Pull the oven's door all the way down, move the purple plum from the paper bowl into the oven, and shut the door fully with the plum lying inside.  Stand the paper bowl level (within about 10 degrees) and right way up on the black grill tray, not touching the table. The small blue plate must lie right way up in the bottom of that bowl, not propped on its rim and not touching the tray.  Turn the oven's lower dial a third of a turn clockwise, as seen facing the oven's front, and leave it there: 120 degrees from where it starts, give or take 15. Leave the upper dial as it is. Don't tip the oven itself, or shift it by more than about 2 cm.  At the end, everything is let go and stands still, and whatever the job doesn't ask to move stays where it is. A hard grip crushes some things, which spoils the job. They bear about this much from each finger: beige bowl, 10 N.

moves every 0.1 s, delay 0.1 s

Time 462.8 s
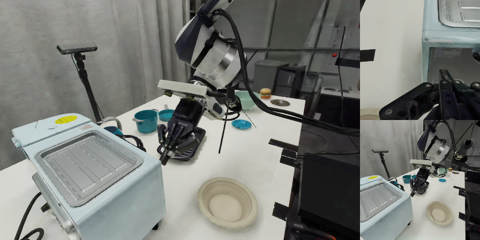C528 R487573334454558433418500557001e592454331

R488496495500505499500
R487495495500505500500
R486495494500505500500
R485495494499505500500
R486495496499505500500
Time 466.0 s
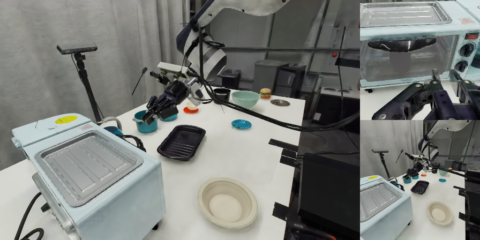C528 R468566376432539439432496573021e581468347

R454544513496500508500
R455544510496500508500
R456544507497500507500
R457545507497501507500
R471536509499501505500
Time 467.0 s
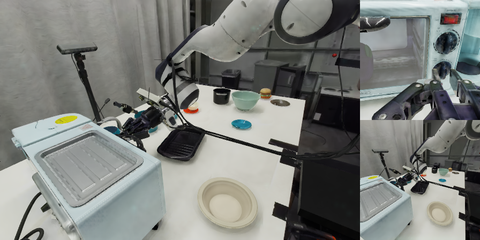C528 R443583376427528438435495575021e566493355

R504510509
R504508505
R502505501
R501501498
R500498496
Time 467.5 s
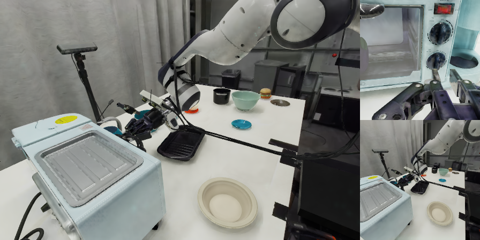C528 R444586379425527439436494576021e566496357

R501497497
R502498498
R503500498
R503501498
R503501499
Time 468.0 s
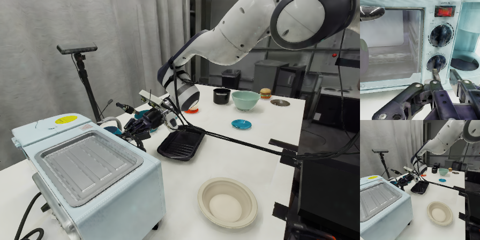C528 R444586378426526439435494576021e566496357

R503500499
R502500500
hold
hold
hold
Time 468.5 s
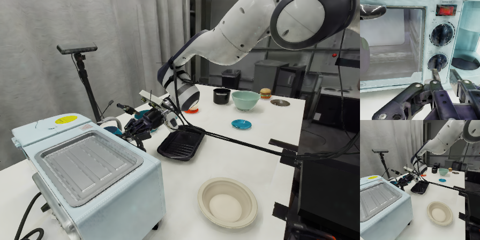C528 R444586378426527438435494575021e566496357

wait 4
R494503493
R487506487
R480510482
R475513481
R474514486
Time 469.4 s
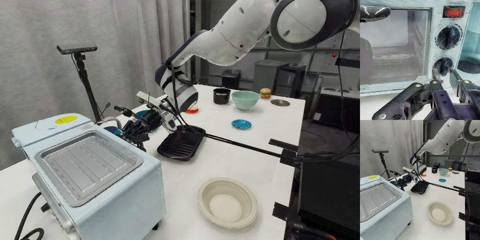C528 R443586374428527437433494574021e565496355

R475512492
R476510498499503501500
R477508501499504501500
R480506504499504502500
R480506504499504502500
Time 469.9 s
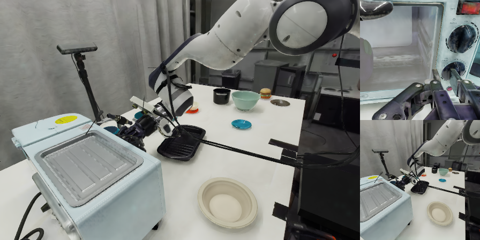C528 R439589368429529436432495573020e563498353

R480506504499504502490
R480506505499504502490
R480506504499504502492
R483506505499504501500
R486503506500504502500e497510502
R486501506500504502500
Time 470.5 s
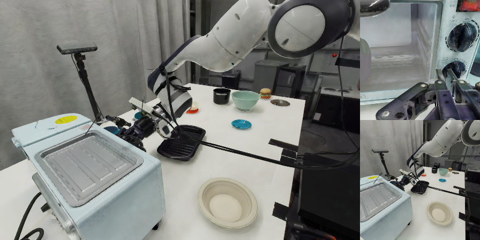C528 R438590368429529436432495573010e562499353

R487500507500504502500
R487499508500504502500
R487499508500504502500
R487499508500504502500
R487499508492508495500
R487499508483512488500
R486499508477515483500
R486499508474517480500
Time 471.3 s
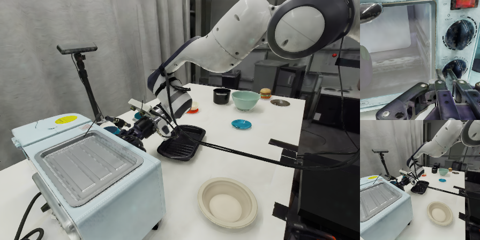C528 R438590368429528436435508575010e562500353

R486500508472519478500
R487502508472519477500
R487503508472520477500
R488505507472520477500
R488506507472520477500
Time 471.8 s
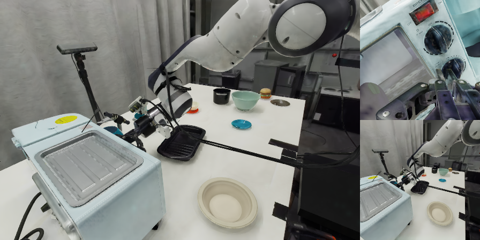C528 R437588368427526437455551573010e563499354

R489508507472520477500
R490509507472520476500
R490511506472520476500
R492512505472519476500
R492513504472519476500
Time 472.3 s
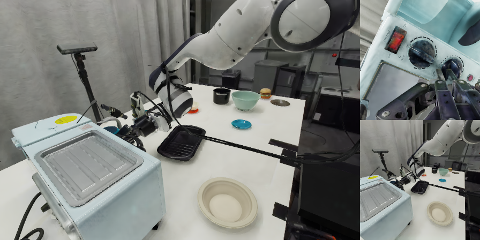C528 R436587368424525440483582554010e563497354

R500500500500500500500
R500500500500500500500
R500501500503499502500
hold
hold
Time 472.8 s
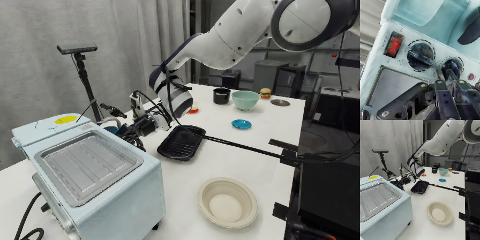C528 R436587369424524440487585551010e563497354

R506499504
R511497508
R515498512504498504510
R518498516506497507510
R518499517507495510508
R517503516508495511500
R513503513508494511500
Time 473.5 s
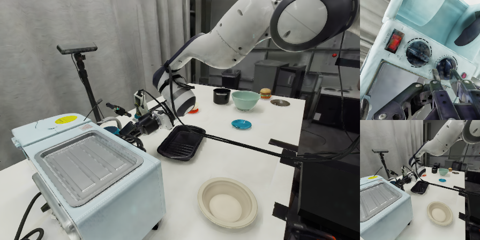C528 R439586373424523440482582554021e564497355

R509503508506495509500
R506502507506495509500
R504501507506495509500
R503501509506495510500
R504502511506495510500
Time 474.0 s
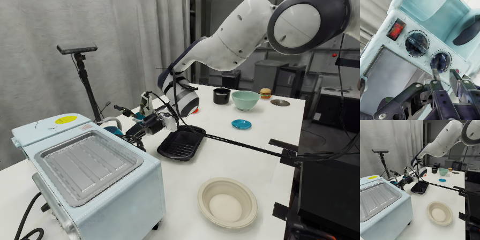C528 R442588375425520438472576559020e565499358

R503502510505496508500
R502501508503497506500
R501500506502497504500
R500499504502498504500
R500498503502498503500
